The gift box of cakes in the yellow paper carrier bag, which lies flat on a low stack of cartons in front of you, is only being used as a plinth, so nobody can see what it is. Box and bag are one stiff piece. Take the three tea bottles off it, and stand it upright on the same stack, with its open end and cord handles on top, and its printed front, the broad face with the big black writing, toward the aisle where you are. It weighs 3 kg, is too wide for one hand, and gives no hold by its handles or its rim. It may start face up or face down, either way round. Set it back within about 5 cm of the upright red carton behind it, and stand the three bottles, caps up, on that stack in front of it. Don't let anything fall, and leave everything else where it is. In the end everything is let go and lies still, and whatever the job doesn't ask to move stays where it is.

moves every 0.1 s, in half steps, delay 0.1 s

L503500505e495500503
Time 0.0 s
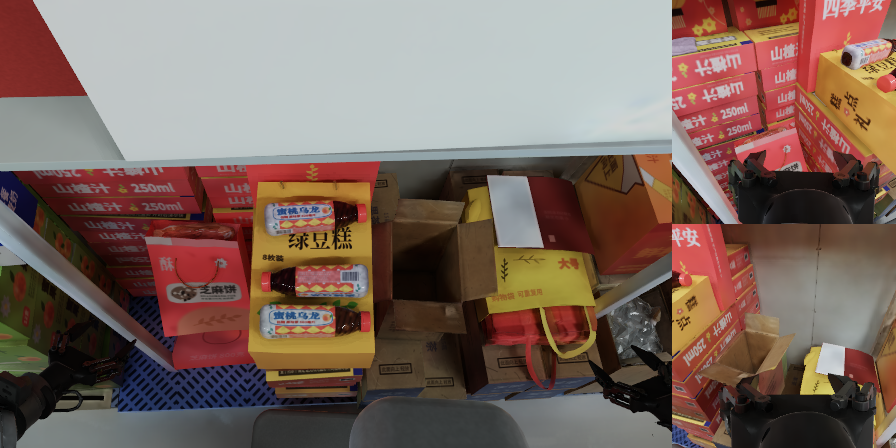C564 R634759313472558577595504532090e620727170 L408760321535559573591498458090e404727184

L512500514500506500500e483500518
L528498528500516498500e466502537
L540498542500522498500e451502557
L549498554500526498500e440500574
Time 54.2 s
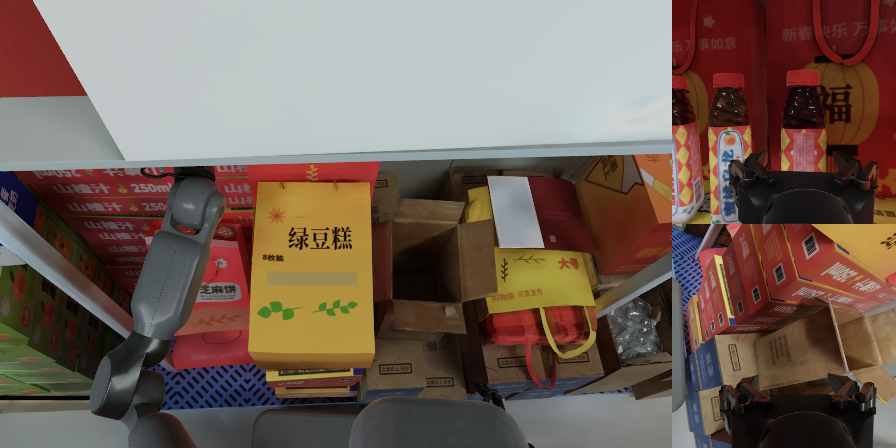C564 R578821308468559574520428567090e658707238 L433734445483500599599501517089e419764293

R393500577545480527500e490636569
R376490572548482533500e474652569
R365476563551486540500e456662562
R366468547548490546500e438664549
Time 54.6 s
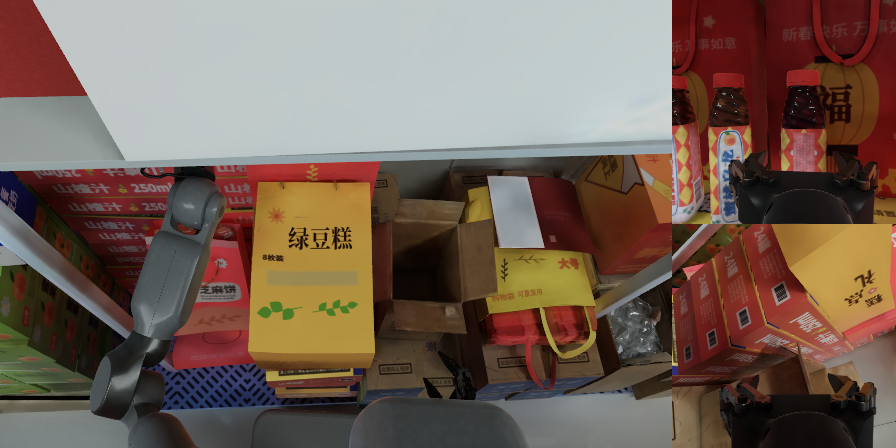C564 R556817323449521583532414541090e653733250 L433734445483500599599501517089e419764293

R372464529544494547500e426656535
R388464518538498544500e416642524
R406466506530500541500e415622512
R427472501525502536500e420600504
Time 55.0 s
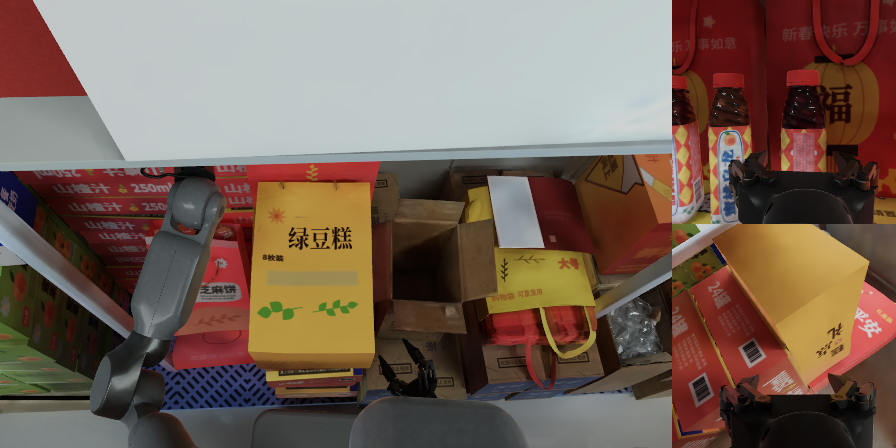C564 R537809328446485583555419520090e642757255 L433734445483500599599501517089e419764293

R448480498516504527500e436574498
R468492497510504516500e458544498
R486498498503502507500e480520499
R496502499
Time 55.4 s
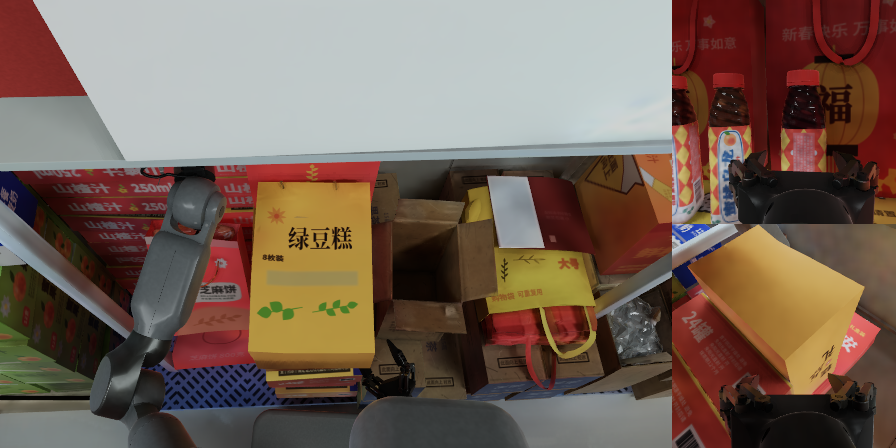C564 R528805327452467581568427510090e631770256 L433734445483500599599501517089e419764293

hold
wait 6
L503500478e494508485
L510502433e481522453
L520496394e470530427
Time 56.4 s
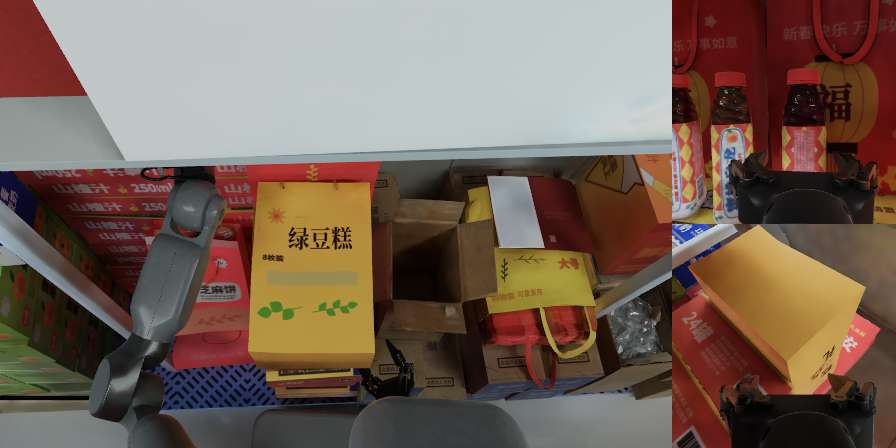C564 R528805327452467581568427510090e631771256 L433735442483501598598501517089e418765291

L524490405e475524436
L519486452e488510470
L508490487
L500494498
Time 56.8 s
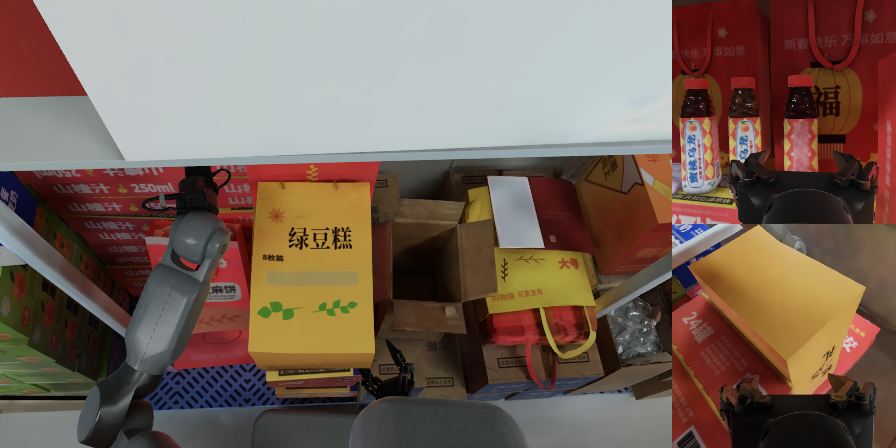C564 R528805327452467581568427510090e631771256 L436735428483501599599501517089e414769281

L500496498
L500496500
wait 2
L492506497500498502500e499502494
L475528488501492506500e495506481
L457560473502486514500e488512458
L446590458501482522500e483516437
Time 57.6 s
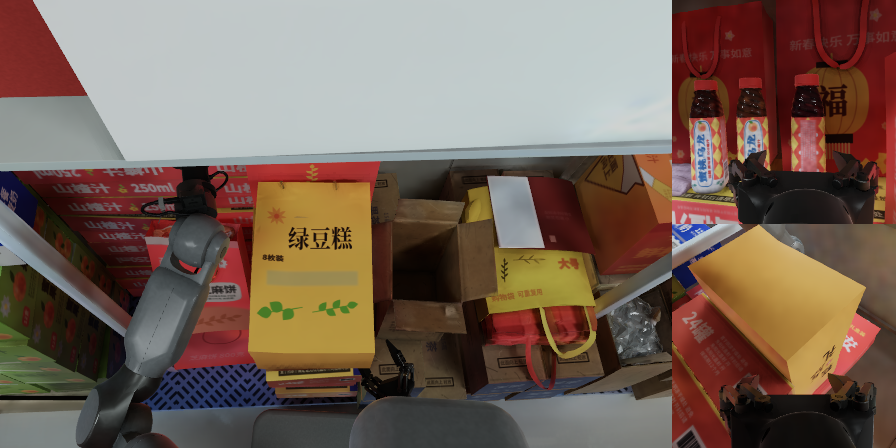C564 R528805327452467581568427510090e631771256 L432737426479498598598504521089e413769278

L440610439502480529500e478516420
L443618419505480535500e474512405
L459624399506486539500e471506395
L478624379506494543500e468496386
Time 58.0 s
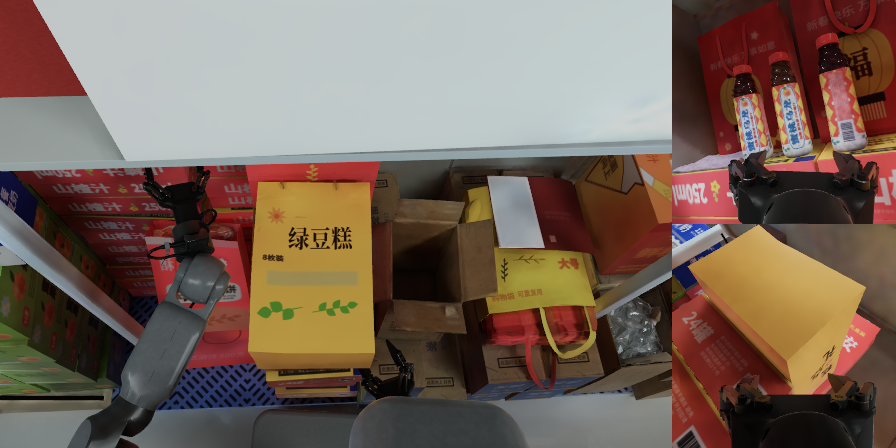C564 R528805327452467581568427510090e631771256 L419758410466484593589526537089e407771259

L500620365506502543500e467484384
L526616352506512539500e468472386
L548612341505522535500e468460392
L564606332502528529500e468450400
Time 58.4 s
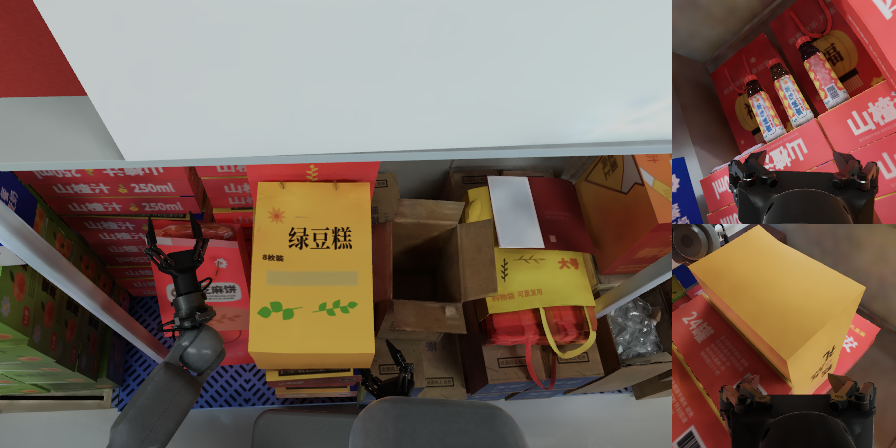C564 R528805327452467581568427510090e631771256 L423778381479468593580548534089e401767238

L574598329499534520500e471444413
L578588330496538514500e473442423
L573574337493538507500e475442436
L563562350492536501500e479446450
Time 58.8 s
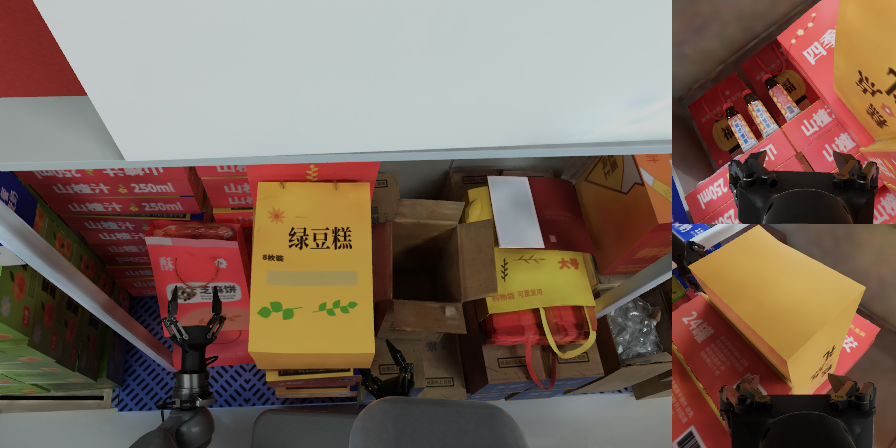C564 R528805327452467581568427510090e631771256 L436792351504467594581557517089e396758223

L551546372492530499500e483454465
L537534404492522499500e487464476
L521520442494512497500e492478485
L508510477496504499500e497490493
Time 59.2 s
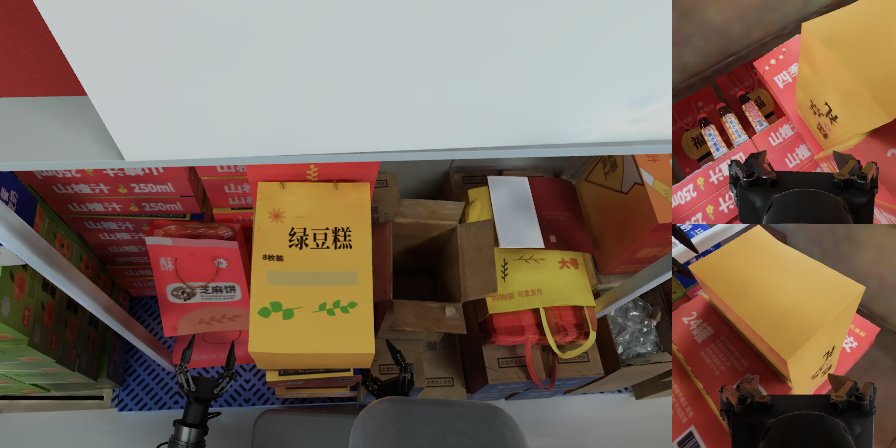C564 R528805327452467581568427510090e631771256 L446799327522471593583556498089e393749216

L503506492
hold
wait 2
L527508498503504507500e510516499
L583524496511508522500e533550497
